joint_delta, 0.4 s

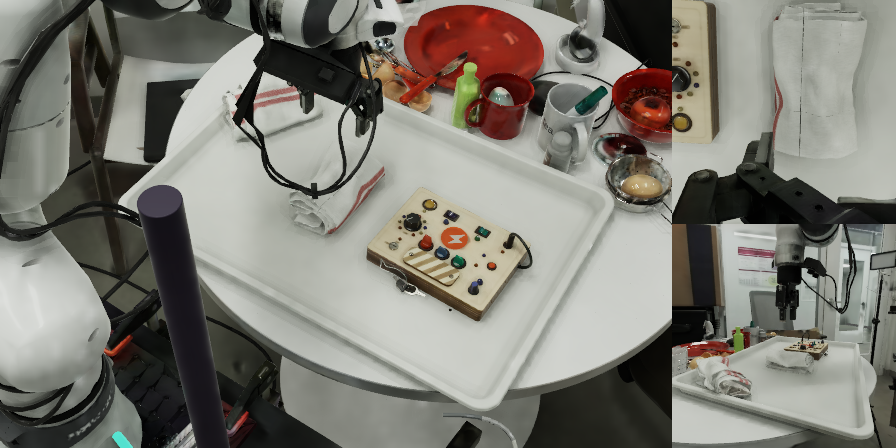R joints -16 15 16 -129 -8 144 6, 545 7 162, 0 0 -100, -2 100 0, 83. Camera -223 -510 1024, 54 36 -76, 56 -83 0

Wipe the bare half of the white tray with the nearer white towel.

R500506500505500501500501
